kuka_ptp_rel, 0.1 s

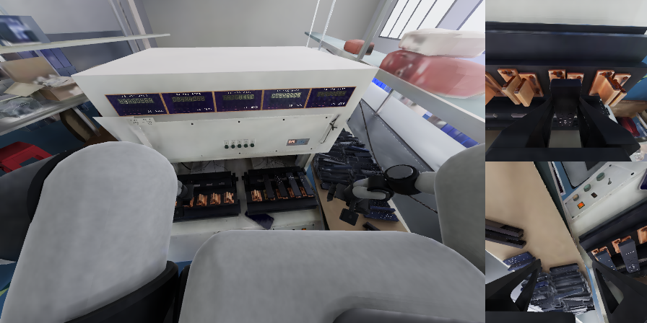R joints -35 93 -63 -120 -54 -20 -42, 338 -351 179, 11 -9 -99, 52 86 -2, 88. L joints -26 70 -52 -98 -89 -34 -25, 418 343 91, 25 3 -97, -10 99 0, 34. Torso joints 680. Base. Camera 65 60 715, 70 0 -72, 1 -100 0

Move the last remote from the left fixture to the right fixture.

R: GRIP(90.0)
L: PTP_REL {A1 0.00, A2 -0.01, A3 0.00, A4 -0.13, A5 0.01, A6 -0.08, A7 0.00}
L: GRIP(23.0)
